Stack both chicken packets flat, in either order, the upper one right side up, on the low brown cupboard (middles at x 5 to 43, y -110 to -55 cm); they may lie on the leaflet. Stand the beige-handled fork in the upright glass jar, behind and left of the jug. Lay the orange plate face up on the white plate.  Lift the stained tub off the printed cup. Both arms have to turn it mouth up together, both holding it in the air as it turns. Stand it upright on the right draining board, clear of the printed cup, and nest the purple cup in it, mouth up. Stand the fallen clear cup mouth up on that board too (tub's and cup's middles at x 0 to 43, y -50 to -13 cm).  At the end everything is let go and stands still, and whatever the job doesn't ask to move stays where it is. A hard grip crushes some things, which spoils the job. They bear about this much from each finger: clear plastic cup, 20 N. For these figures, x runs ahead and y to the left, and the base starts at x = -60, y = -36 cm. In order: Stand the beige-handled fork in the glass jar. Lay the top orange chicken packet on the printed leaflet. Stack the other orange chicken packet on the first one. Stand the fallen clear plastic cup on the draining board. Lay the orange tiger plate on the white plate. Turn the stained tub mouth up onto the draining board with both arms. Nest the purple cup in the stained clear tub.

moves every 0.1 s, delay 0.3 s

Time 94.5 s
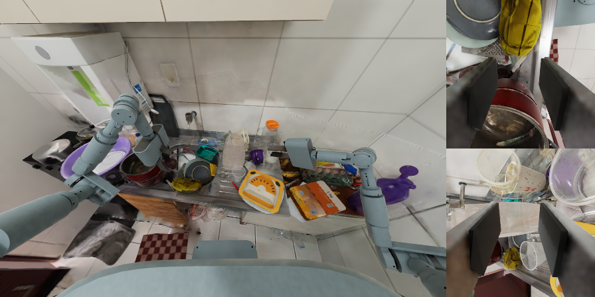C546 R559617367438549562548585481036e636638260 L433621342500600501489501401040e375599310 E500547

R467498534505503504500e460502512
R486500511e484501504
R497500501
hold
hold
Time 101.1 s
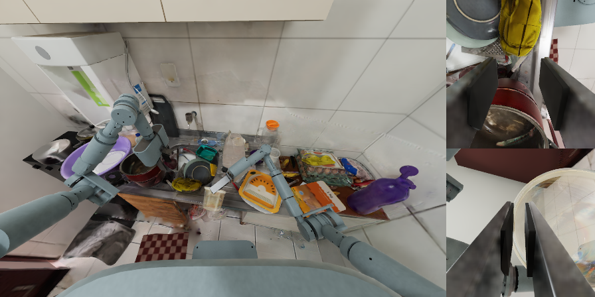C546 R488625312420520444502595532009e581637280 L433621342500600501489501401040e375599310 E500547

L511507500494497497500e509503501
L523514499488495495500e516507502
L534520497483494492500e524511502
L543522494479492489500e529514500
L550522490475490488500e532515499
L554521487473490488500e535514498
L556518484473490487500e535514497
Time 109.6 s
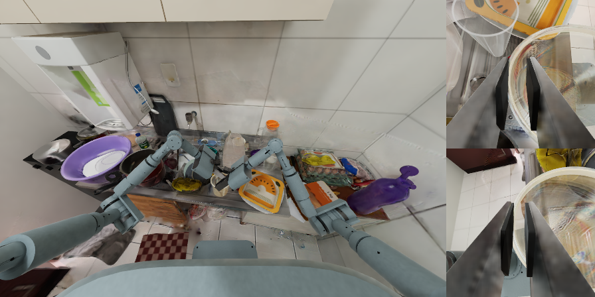C546 R494637322431570485516536592009e594636283 L502644342563577491492495400014e395624297 E500547

R503508505510500497492e502504493 L503500506510500497500
R502511502506500498492e500505491 L502507502505500498500
R500513500 L500513500
R500514500 L500514500
R500512500 L500512500
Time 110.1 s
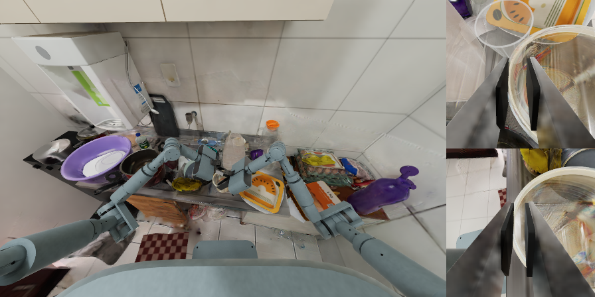C546 R495641325434576499518518597009e597637281 L504643345567574505492513401014e392627293 E500547

R500509499 L500510499
R500507499 L500508499
R500506500 L500506500
R500505500 L500505500
R500503500500499500523 L500503500500501501518
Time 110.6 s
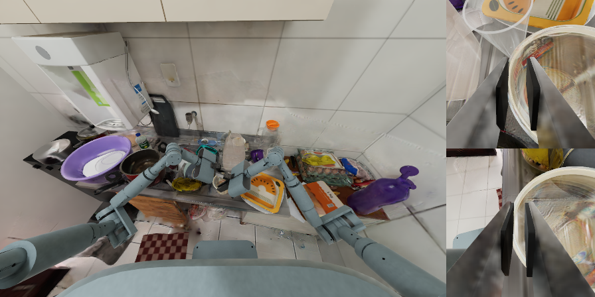C546 R495648324435576499519517597009e598640278 L504649345567574506493514401014e391630290 E500547

R500501500500499500523 L500501500500501500518
R500500500501499500512 L500500500501500500505
hold
hold
hold
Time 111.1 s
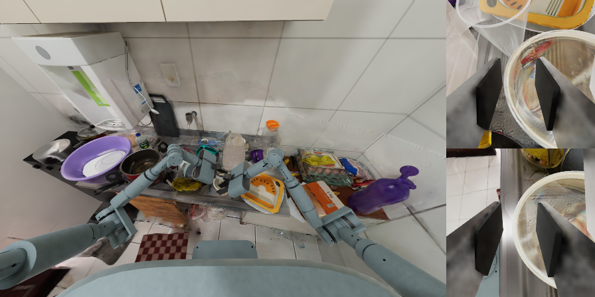C546 R495650325435576499519518597031e599640277 L504651345567574505493513401032e391630289 E500547

R504495500 L496496500
R508491500 L492491499
R508489501 L492489499
R508489501 L492489500
R506490501 L493491500
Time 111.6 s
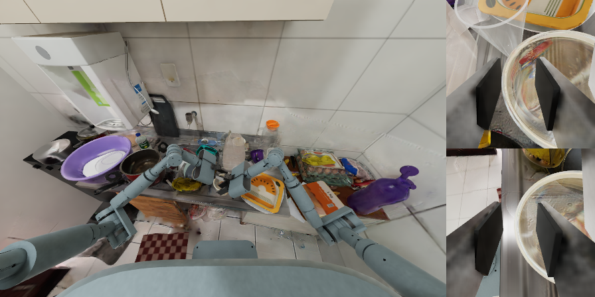C546 R496649324435576499518517597031e599640277 L504651344567574505493513401032e391630289 E500547

R506490501500500500540 L493491500
R507489500500500500540 L493489500
R507488501500500500538 L493488500
R507488501500500500518 L493488500
R507488501 L493488500
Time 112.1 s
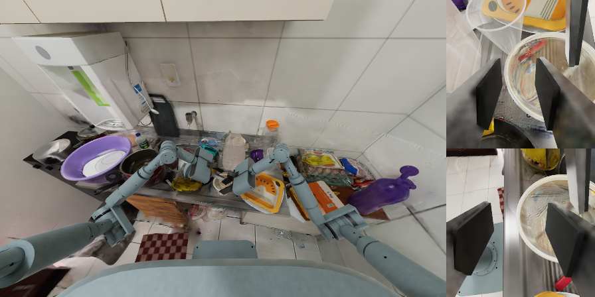C546 R500643324435576499518517597060e601639279 L499645344567574505492514401032e388629290 E500547

R505491501 L495491500
R502496500 L498497501
hold
hold
hold
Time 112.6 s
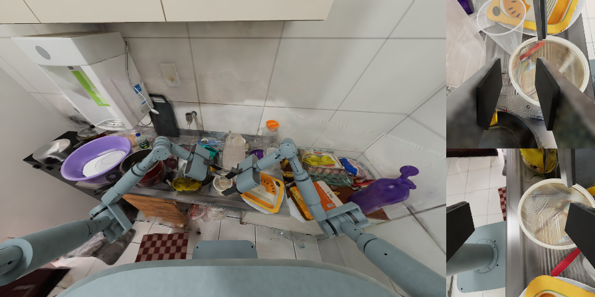C546 R503638325435576499518517597088e602637282 L496640344567574505492514401032e386627292 E500547

R517497513507502496500e504499501
R559488541521507487500e514496504
R591476556528512481500e521493506
R577477542520511485500e517494505
R532488517508505495500e507498501
R505497503
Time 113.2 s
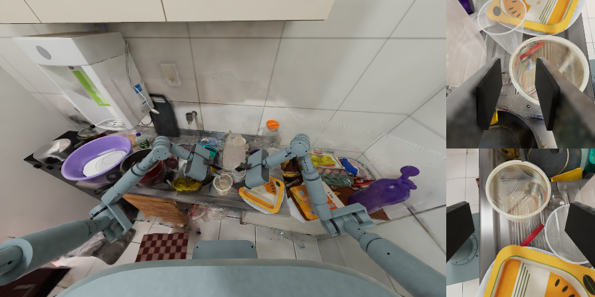C546 R521634336446582519526494596088e604636283 L496640344567574505492514401032e386627292 E500547

hold
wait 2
R502501505500500499500e498499501
R505501517501501497500e493497505
R509501532502502495500e486494510
R513503543502501492500e480491514
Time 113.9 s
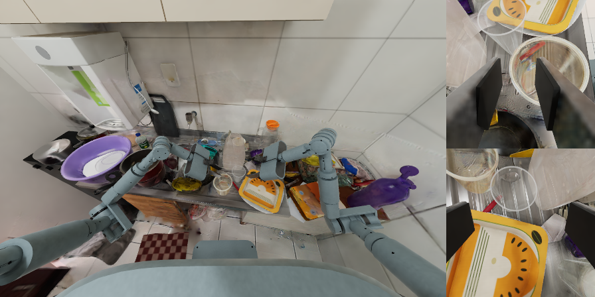C546 R535630344456583534532480593088e608634285 L496640344567574505492514401032e386627292 E500547

R516505549501501490500e475488517
R518508549500500488500e471485519
R518512545497498486500e468483519
R517515538495497485500e466480519
R515516529493494484500e466479517
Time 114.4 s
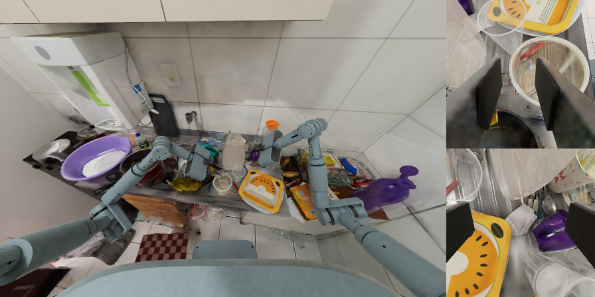C546 R543632365470588537530472591088e598630291 L496640344567574505492514401032e386627292 E500547

R512516519491492484500e467478515
R508514511491491485500e469479513
R507513505490491486500e473481510
R504509501491492489500e478483508
R501505499493493492500e484488505
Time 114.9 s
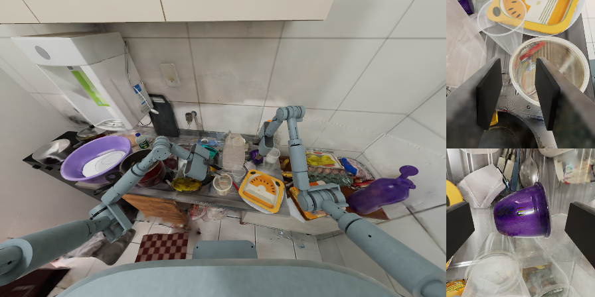C546 R553641382496597524511477597088e581620300 L496640344567574505492514401032e386627292 E500547

R500503499496495495500e491493503
Re497498501
hold
hold
hold
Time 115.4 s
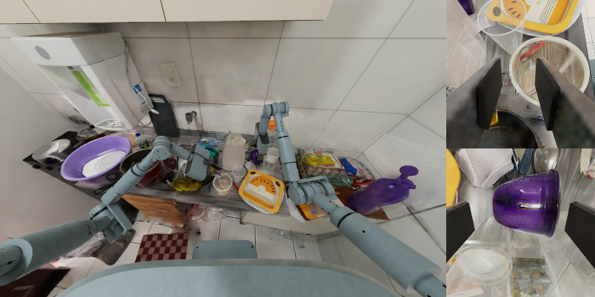C546 R555645382510599512496488599088e572613303 L496640344567574505492514401032e386627292 E500547

hold
R501506500500501498500
R501512501500501496500
R501513502500500496500
R501513501500500497500
R502513501500501498500
R501509501
R501509500
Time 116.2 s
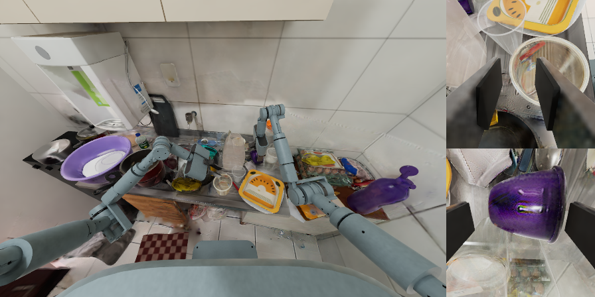C546 R555649383514598512496489599088e572614302 L496640344567574505492514401032e386627292 E500547

R502511501
R502512501
R502512501
R502512501
R502513501
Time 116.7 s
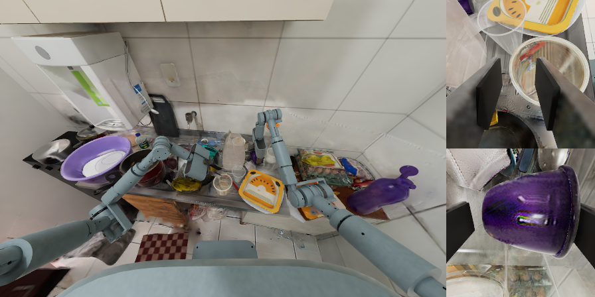C546 R555655383516598512496489599088e572615301 L496640344567574505492514401032e386627292 E500547

R502507500500500499495
R501502499499500499495
R500500500500500500491
R499500500500500500491
R500500500500500500491
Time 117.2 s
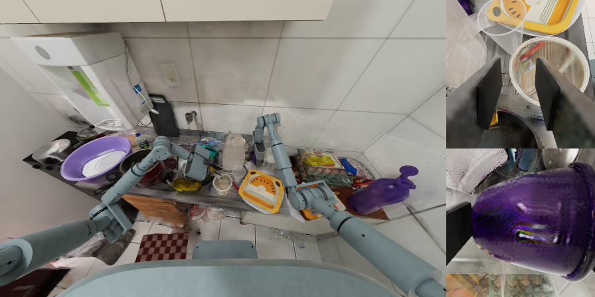C546 R556661384516598512496489599084e572617300 L496640344567574505492514401032e386627292 E500547

R500500500500500500495
R500500500500500500495
R499494500500500501495
R498489498500500502505
R497486499
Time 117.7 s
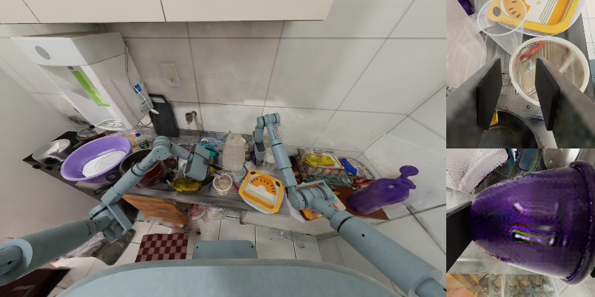C546 R556661384516598512496489599078e572617300 L496640344567574505492514401032e386627292 E500547

R497486499500499501500
R498491500
R498491500500500501500
R498488499500500502500
R498486499
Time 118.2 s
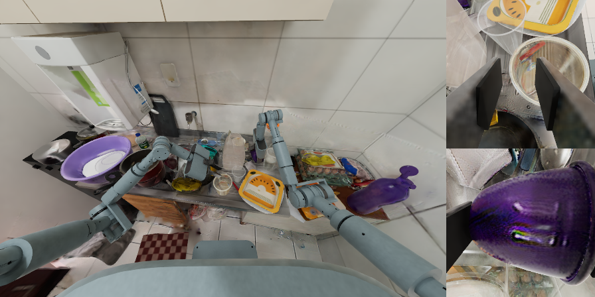C546 R556655383515598511496489599078e572616301 L496640344567574505492514401032e386627292 E500547

R497486499500499502500
R498491500
R500497500
hold
hold
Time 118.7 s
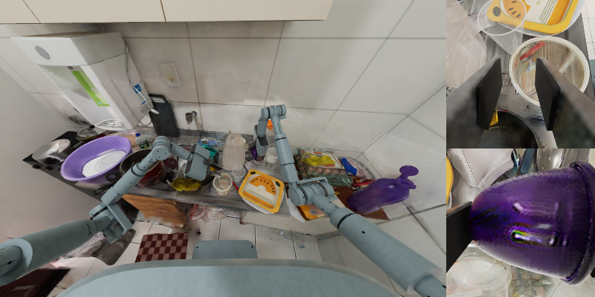C546 R555649382512599511496489599078e572614302 L496640344567574505492514401032e386627292 E500547

hold
L498496499501503501500e500496504
L495485497504511504500e503486516
L491471496508520507500e508474528
L486459494511527509500e511463536
L482451491512531510500e512454540
L479447489512532510500e512450538
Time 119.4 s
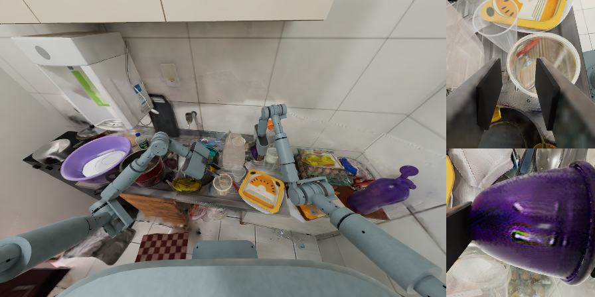C546 R555649382511599511496489599078e572614302 L494636342563577500479517404032e387622297 E500547

L478449490511530509500e512451532
L480459491508525507500e509460523
L488474495505515504500e506474513
L496490499502505502500e503490505
L500498500
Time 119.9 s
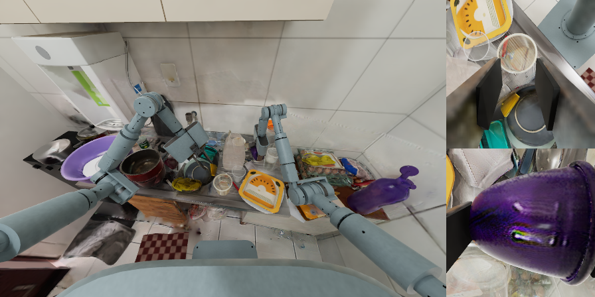C546 R555649382511599511496489599078e572614302 L482611336543589485427525437032e392600314 E500547

hold
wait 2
R500499501e501500500
R500497504502499503500e505502500
R499493507505498506500e510505499
R499489509507497508500e515507499
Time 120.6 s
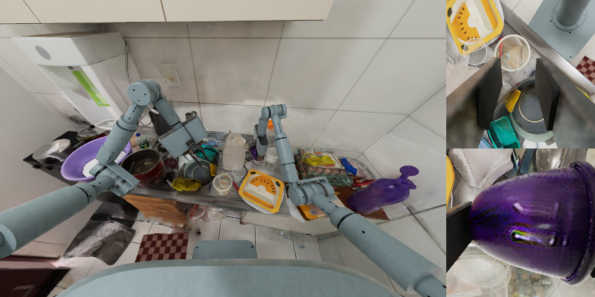C546 R555649382511599511496489599078e572614302 L480607335539591484421524444032e394594317 E500547

R499484510509496510500e519509498
R500478510510495512500e523510497
R499473509512493512500e527510497
R499467506514492512500e529512495
R500463500515491512500e531512493
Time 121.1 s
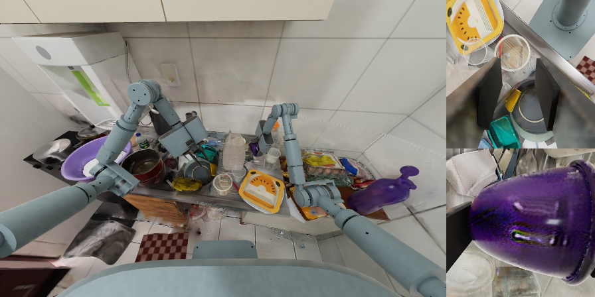C546 R553641387495597524492476597078e579617302 L480607335539591484421524444032e394594317 E500547

R498460494516490511500e533512491
R497458487516488510500e534511490
R495458478516487509500e534510489
R493459471516486507500e533509488
R492463465514486505500e532507488
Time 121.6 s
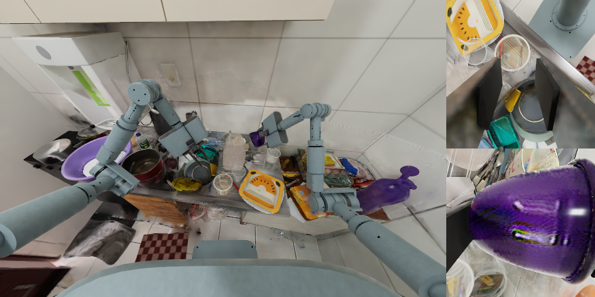C546 R550621387467582546484447583078e595623298 L480607335539591484421524444032e394594317 E500547

R490468461513486504500e530506488
R490473459512486503500e527506487
R490480458510487502500e525505488
R491485461508489501500e522503489
R493489466506491501500e517502491
